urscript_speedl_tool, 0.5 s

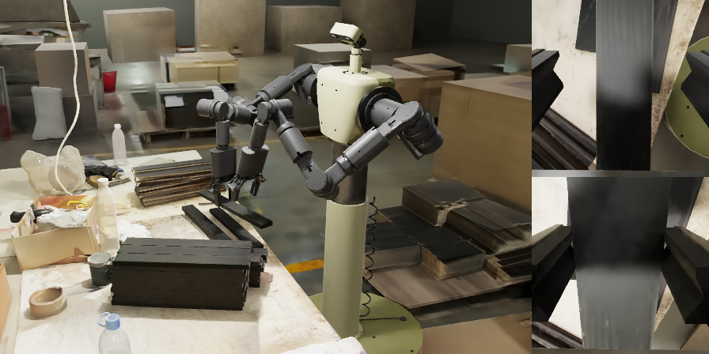R -149 753 1802, 0 100 -1, 79 0 62, 47. L -76 693 1705, -21 94 27, 79 0 62, 67. Camera 903, 0 34 94, 100 0 0

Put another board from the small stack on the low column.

speedl(in_tool([0.000, 0.000, 0.000, 0.00, 0.00, 0.00]), a=5) # right
rq_move(142) # right
speedl(in_tool([0.000, 0.005, 0.107, 0.00, 0.01, 0.00]), a=5) # left
rq_move(37) # left
